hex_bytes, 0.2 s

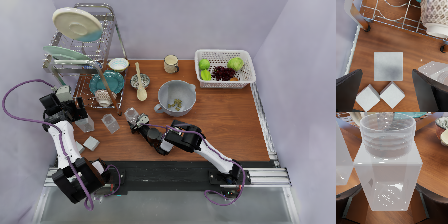R -183 928 464, -66 -8 74, 75 1 67, 57. L -436 793 423, -19 70 68, 96 0 27, 79. Camera 965, 1 88 48, 100 -1 0

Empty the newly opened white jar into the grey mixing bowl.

8007FE8047FE800809D287F57FB8018067E67EF117
